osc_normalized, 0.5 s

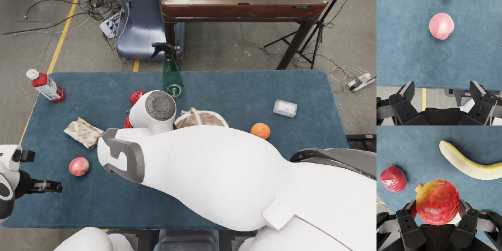R 437 184 168, 25 43 -87, -97 16 -19, 64. L 198 423 203, -1 0 -100, 6 -100 0, 85. Camera 138 -35 852, 39 4 -92, 2 -100 -3

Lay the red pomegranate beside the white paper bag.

[-0.005, 0.268, -0.199, -0.107, -0.016, -0.062, 0.44, 0.000, 0.000, 0.000, 0.000, 0.000, 0.000, -1.00]
